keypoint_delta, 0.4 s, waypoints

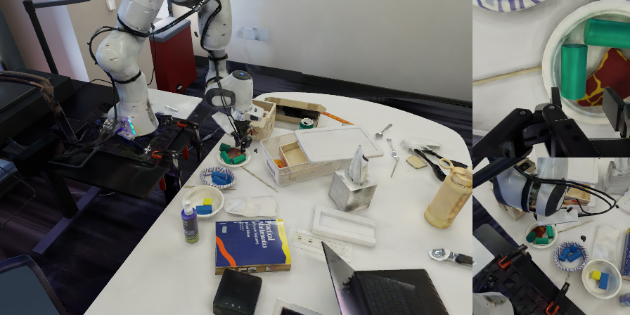R 18 897 1101, -1 100 2, -51 -2 86, 41. Camera 984, 0 65 76, 100 0 0

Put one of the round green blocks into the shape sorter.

R495505501505499494499501500
